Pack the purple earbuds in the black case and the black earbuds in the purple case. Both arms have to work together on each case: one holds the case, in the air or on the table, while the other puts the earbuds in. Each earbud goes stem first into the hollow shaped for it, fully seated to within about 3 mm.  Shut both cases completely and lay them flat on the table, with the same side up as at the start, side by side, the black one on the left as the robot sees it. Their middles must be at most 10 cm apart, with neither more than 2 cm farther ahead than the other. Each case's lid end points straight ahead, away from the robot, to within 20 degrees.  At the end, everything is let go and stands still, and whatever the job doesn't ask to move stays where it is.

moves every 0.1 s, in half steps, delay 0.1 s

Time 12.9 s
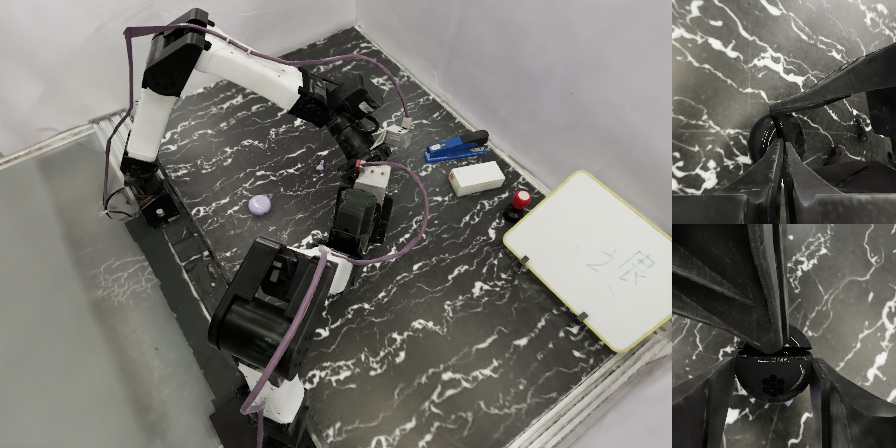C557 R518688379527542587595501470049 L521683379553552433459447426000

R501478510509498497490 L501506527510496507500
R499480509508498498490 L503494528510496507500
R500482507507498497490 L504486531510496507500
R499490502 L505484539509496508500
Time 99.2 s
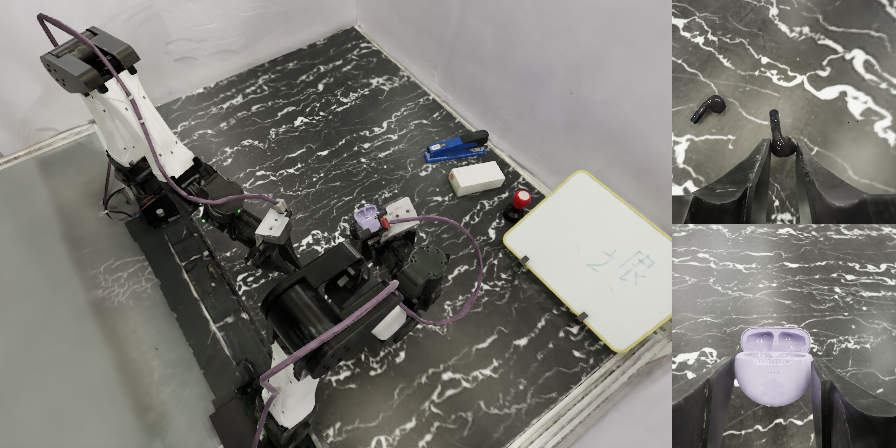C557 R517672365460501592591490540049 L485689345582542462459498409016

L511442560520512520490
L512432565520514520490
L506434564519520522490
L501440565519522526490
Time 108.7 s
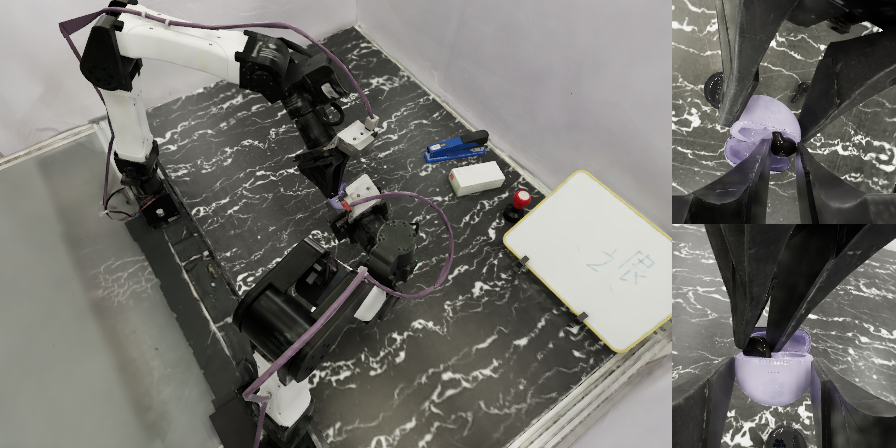C557 R503663371447496585583475550049 L502662370545571446436484425016

hold
hold
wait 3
L497500501499502502514
L497500501499502502513
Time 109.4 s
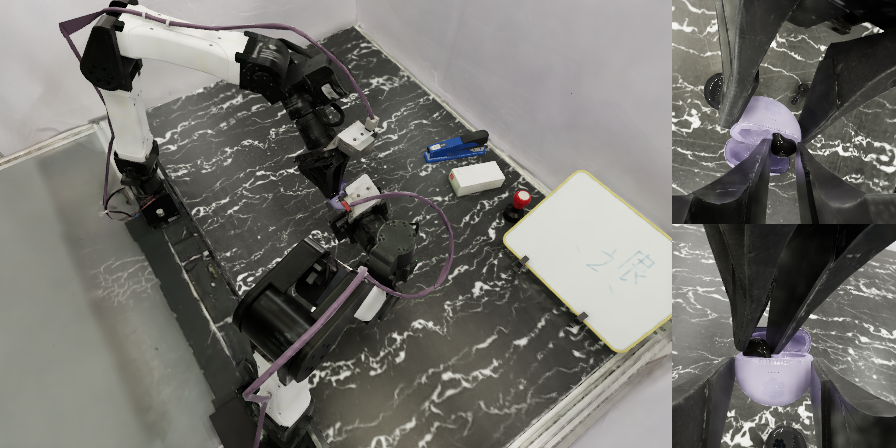C557 R503663371448496585583475550049 L502662370546571446436484425016

L497500501499502502512
hold
hold
hold
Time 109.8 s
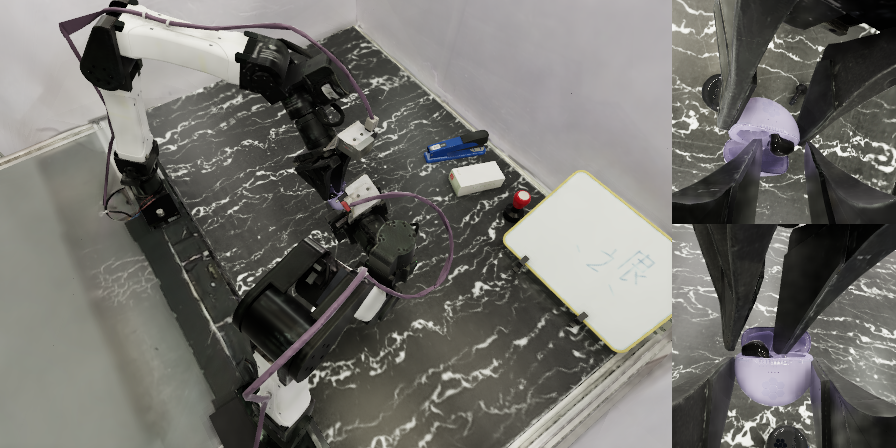C557 R503663371447496585583475550049 L502662369545571445436483425028

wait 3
L491488506
L487478513
L477462521
L470448531
R530506491499508502490 L471452534504500498510
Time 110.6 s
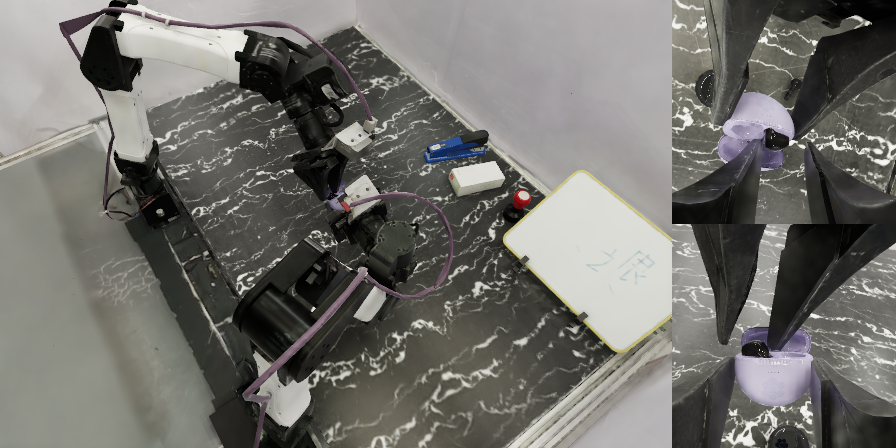C557 R502663371447497585582475551049 L500662369542572445435481426028

R556512479495516504490 L474458533509502497510
R579516470494522506490 L474466529514506497508
R594518466492524509490 L485482516518512498500
R592520469491522511490 L493492507523516498500
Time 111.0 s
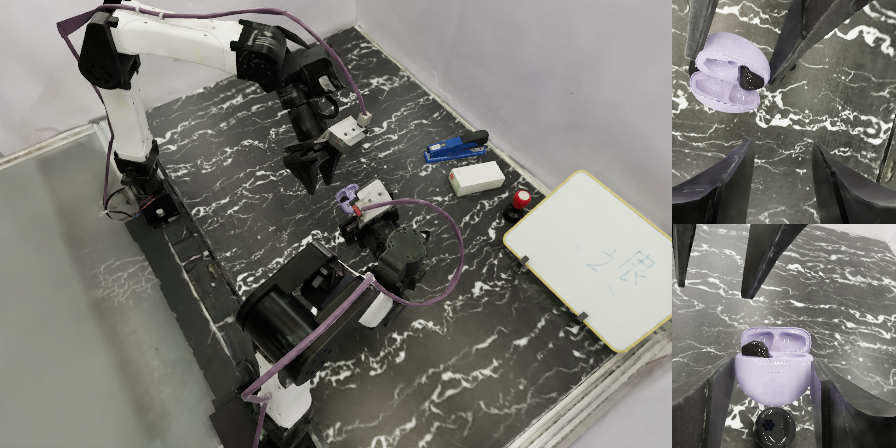C557 R510663369454497589586475544049 L496660372538574445433481428038

R584520474491520513490 L497508501523518501500
R589512481491522513490 L502534487529522507500
R595502490494524513490 L505552474534526510500
R580496497495520511490 L505544477531522508500
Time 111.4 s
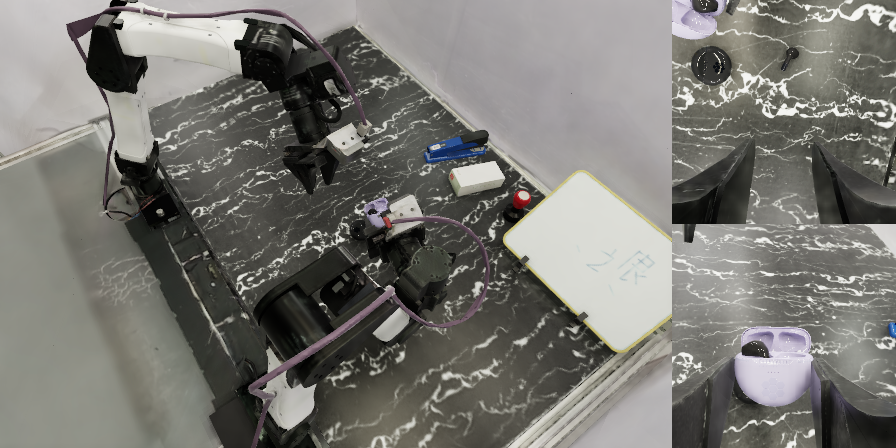C557 R523667364466498594593482534049 L496661371531580448427486433038

R584500500495524511490 L512546474533524507500
R591506500493528514490 L516546475536526507500
R575506501495524511490 L518530483529520502500
R583506509497528512490 L513544477533522505500
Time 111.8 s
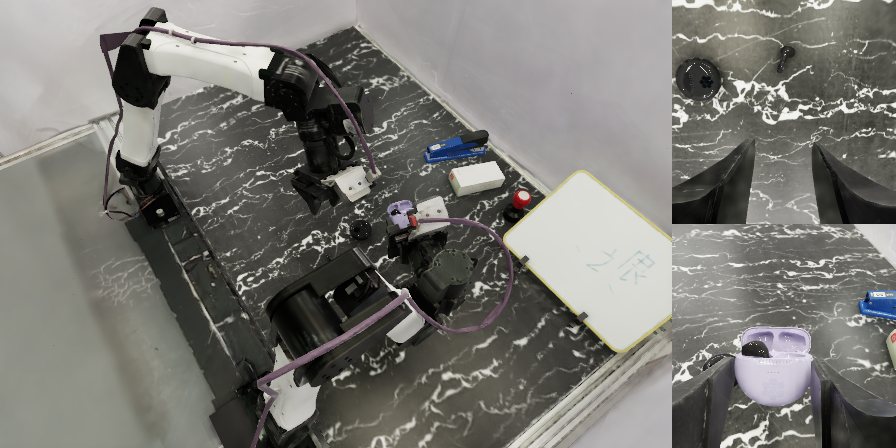C557 R536667363477499597597488522049 L499671363519588457418490444038

R583506516496532514490 L510550478536524507500
R571504515496528509490 L514534483531518504500
R579502511496530509490 L510548478531522504500
R583502509496532509490 L499556480533522505500
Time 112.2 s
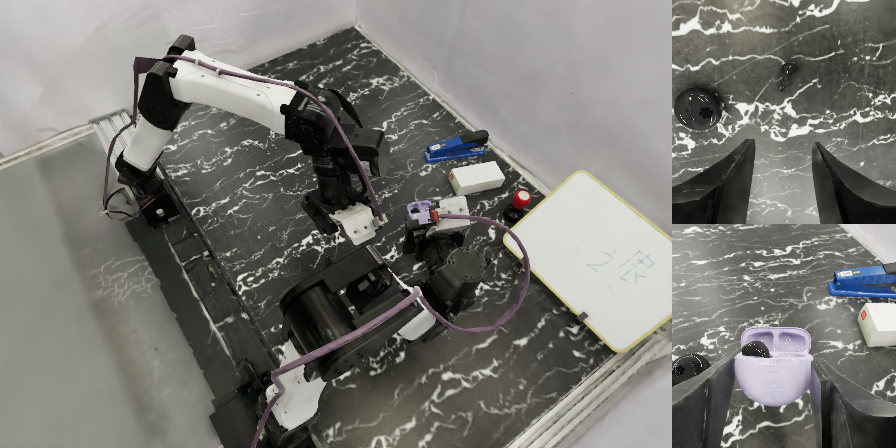C557 R543669365487501599599493513049 L501678358511593466413493452038

R579502506497530508490 L504544483531520501500
R578502501499528509490 L505546482527520499500
R567502496498526506490 L500544488524518499500
R564500494499522504490 L503536495521514497500
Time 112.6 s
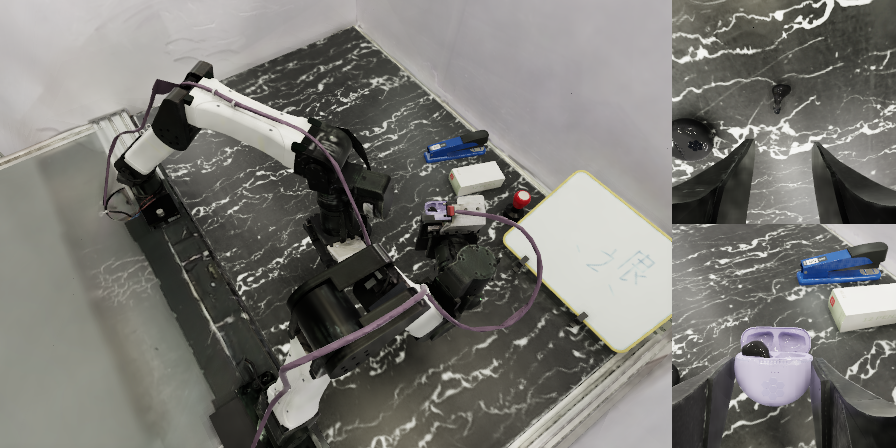C557 R551670366500502600600497501049 L500687354504597476408494461038

R558498495499520504490 L505530496518512495500
R547494497501514503490 L508518498513508494500
R534494499502510501490 L509514501509506494500
R526492500503506499490 L512514503507502493500
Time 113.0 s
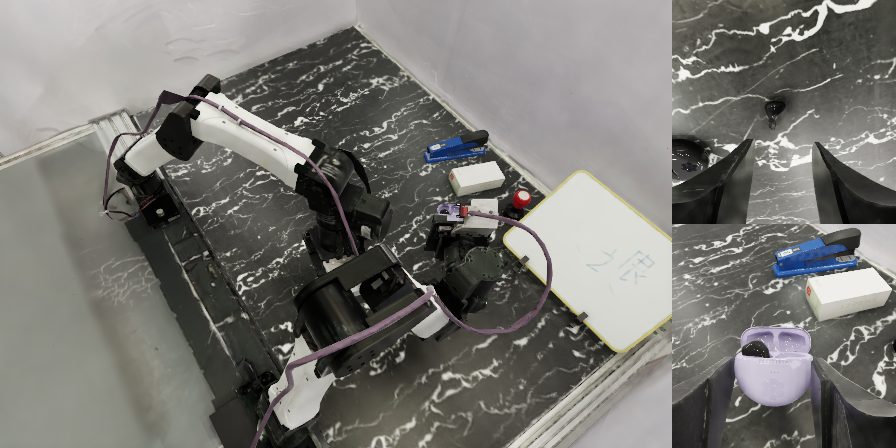C557 R557671365507504600600500493049 L499693352502598482406495467038

R522490500 L511516505505500492500
R522488500 L508522505506500494500
R521486501502504497490 L505526508505500496500
R517486499 L507520504505500496500
